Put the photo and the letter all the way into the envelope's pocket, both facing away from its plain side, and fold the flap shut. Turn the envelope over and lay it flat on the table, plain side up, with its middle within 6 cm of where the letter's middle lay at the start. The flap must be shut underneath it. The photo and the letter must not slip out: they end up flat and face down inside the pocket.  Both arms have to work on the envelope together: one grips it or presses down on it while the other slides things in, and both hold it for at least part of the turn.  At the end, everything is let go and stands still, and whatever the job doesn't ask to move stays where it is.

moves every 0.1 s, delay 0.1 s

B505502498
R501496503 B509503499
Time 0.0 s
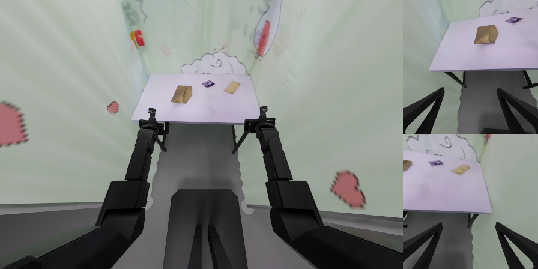C560 R576630348512554584599485496099e579606231 L436633347490557582599516502099e432606230

R501496503 B514505500
R500497502 B518506500
R500497502 B519507500
R500497501 B520507500
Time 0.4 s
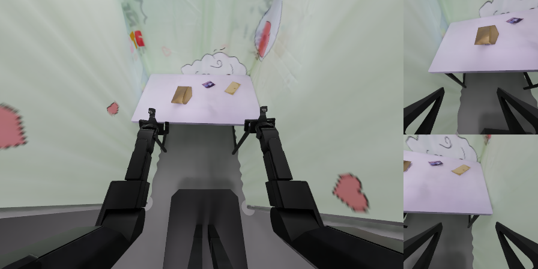C560 R579631348512554584599485496099e582608230 L438635346490557582599516502099e434607230

B520507500
B519507500
B519507500
B519507500
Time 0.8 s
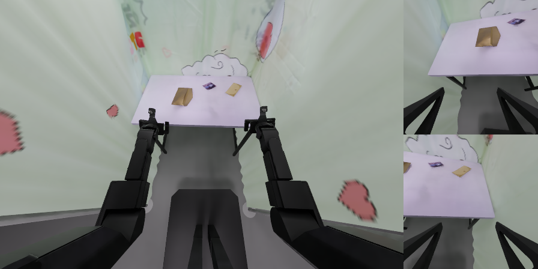C560 R576630348512554584599485495099e578606231 L435633347490557582599516501099e430606231

B519507500
B519507500
B520507500
B520507500
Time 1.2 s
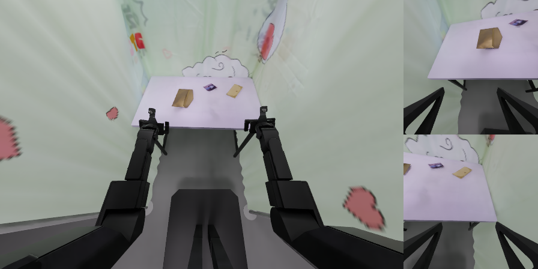C560 R577632347511554584599485496099e580608230 L436635345489557582599516502099e433608229

B520507500
B519507500
B519507500
B519507500
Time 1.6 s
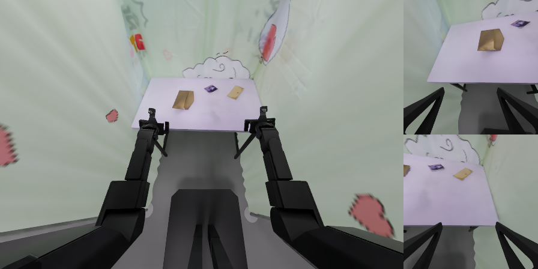C561 R577637348512554584599485495099e579614231 L436641347490557582599516501099e432613231

B519507500
B519507500
B519507500
B519507500
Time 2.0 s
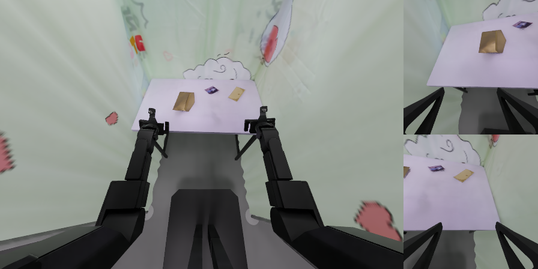C561 R575630348512554584599485495099e577606231 L434633348490557582599516501099e429606231

B520507500
B520507500
B520507500
B520507500
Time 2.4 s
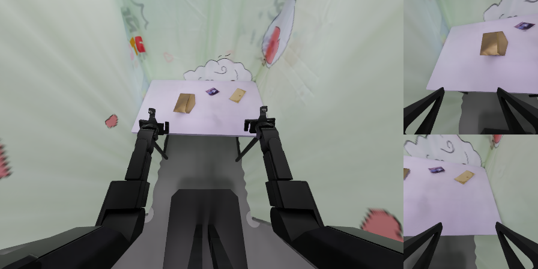C560 R578628352512554584599485496099e581605234 L438632350490557582599516502099e434605234

B519507500
B519507500
B519507500
B519507500
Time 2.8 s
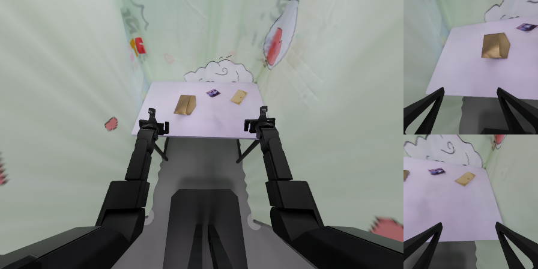C560 R574630350512554584599485495099e576607233 L433634350490557582599516501099e428606233

B519508500
B519508500
B519508500
B520507500
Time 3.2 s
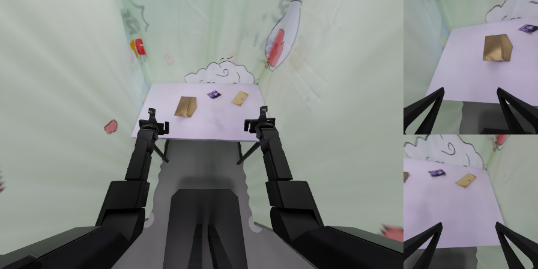C560 R575635351512554584599485495099e577612233 L434639350490557582599516501099e430611233

B520507500
B520507500
B520507500
B519507500
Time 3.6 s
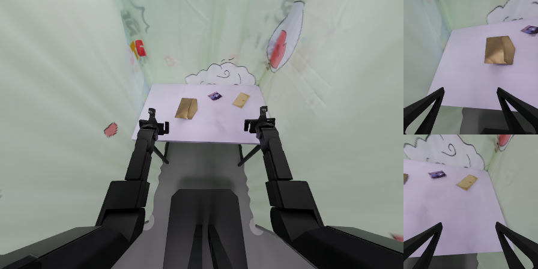C559 R573631351513554583599485494099e574607233 L432635351491557582599516500099e427607234

B519507500
B519507499
B519507500
B519507500
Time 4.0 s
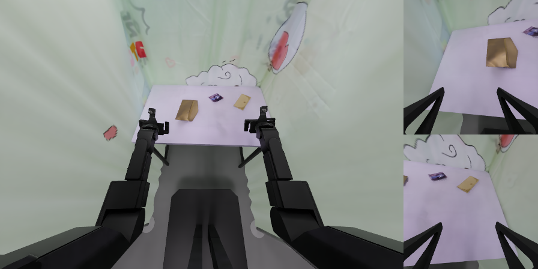C559 R577630353511554584599485496099e580607236 L436634351489557582599516502099e433606234

B519507500
B519507500
B519507500
B520507500
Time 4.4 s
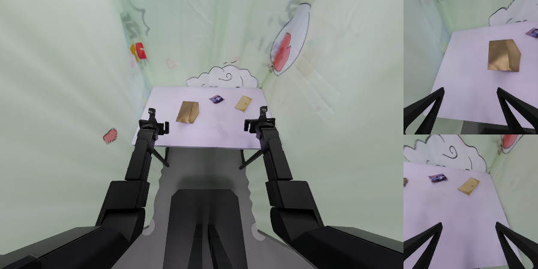C560 R578631352512554584599485495099e580608234 L437635351490557582599516501099e433607234

B520507500
B520507500
B520507500
B519507500
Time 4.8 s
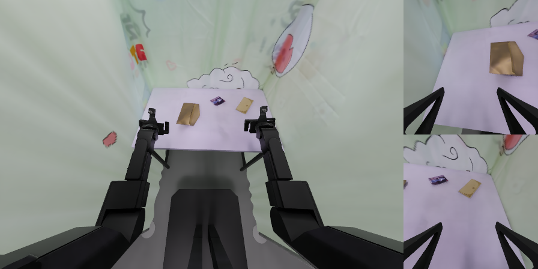C561 R578630349512554584599485496099e581607231 L438634347490557582599516502099e434606230

B519507500
B519507500
B519507500
B519507500
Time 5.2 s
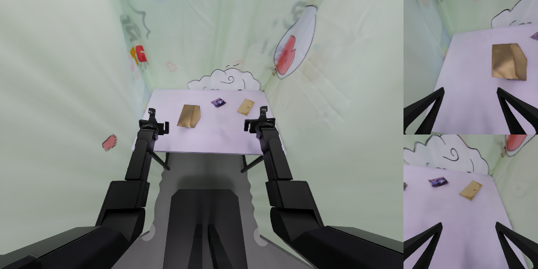C560 R576629354513554583599485494099e577606236 L436633354491557582599516500099e430605238

B519507500
B519507500
B519507500
B520507500
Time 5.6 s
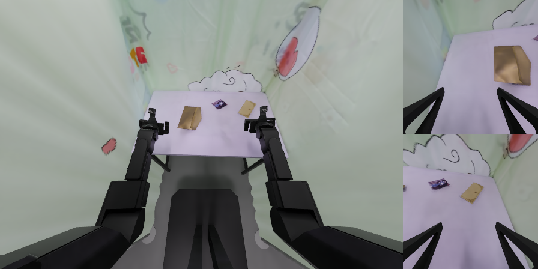C559 R576629351513554583599485494099e577606234 L436633352491557582599516500099e429605236

B520507500
B520507500
B520507500
B519507500
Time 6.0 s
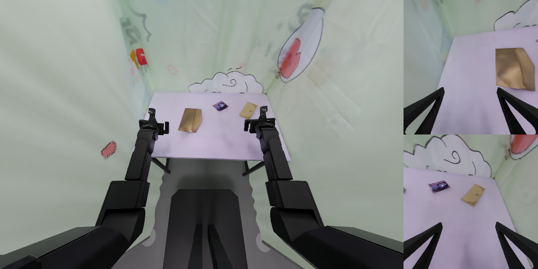C560 R574632350511554584599485496099e578608232 L434636347489557582599516502099e430608231

B519507500
B519507500
B519507500
B519507500
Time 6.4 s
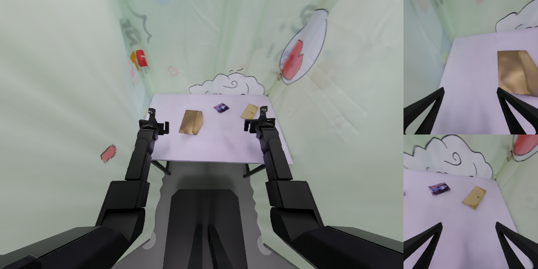C560 R578632349512554584599485495099e580609232 L438636349491557582599516501099e433609232

B519507500
B519507500
B519507500
B520508500
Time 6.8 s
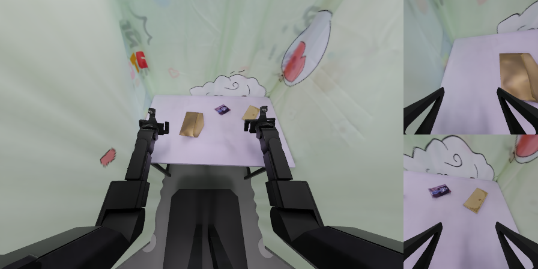C560 R573631350512554584599485495099e575607233 L433634350490557582599516501099e428607233

B520508500
B520507500
B520507500
B519507500
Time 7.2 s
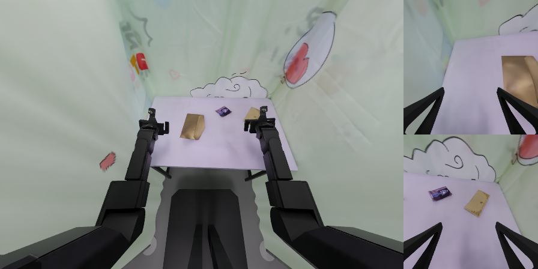C560 R573631351511554584599485496099e576608233 L432635349489557582599516502099e428607232

B519507499
B519507500
B519507500
B519507500
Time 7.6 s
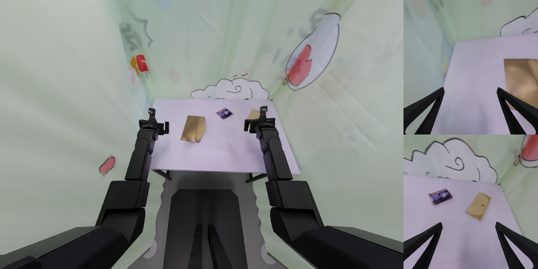C560 R577632351511554584599485497099e580609233 L436636348489557582599516502099e433608231

B519507500
B519507500
B520507500
B520507500
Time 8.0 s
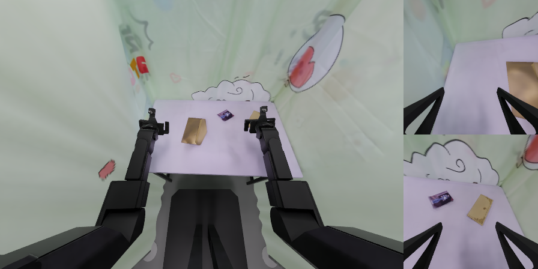C561 R578630348512554584599485496099e581607231 L437634346490557582599516502099e433606230

B520507500
B520507500
B519507500
B519507500
